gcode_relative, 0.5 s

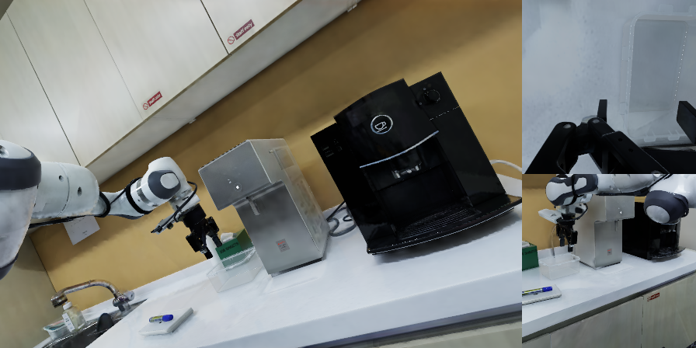R 738 241 141, 13 0 -99, 99 1 13, 70. Camera 35 -305 273, 93 36 3, 34 -83 -45

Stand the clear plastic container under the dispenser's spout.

G91 G1 X0.4 Y0.4 Z-0.4 A0.0 B0.0 C0.0 S69.7
